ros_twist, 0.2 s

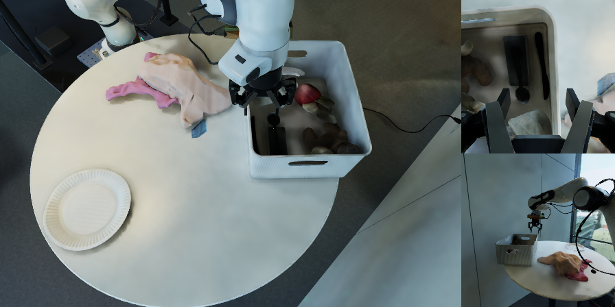R 687 -46 202, 8 2 -100, -78 -63 -7, 68. Camera 904 -405 778, -30 35 -89, 75 67 1

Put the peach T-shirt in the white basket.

twist: {linear: {x: -0.139, y: -0.033, z: -0.030}, angular: {x: 0.02, y: 0.17, z: -0.20}}
gripper: {position: 0.084}
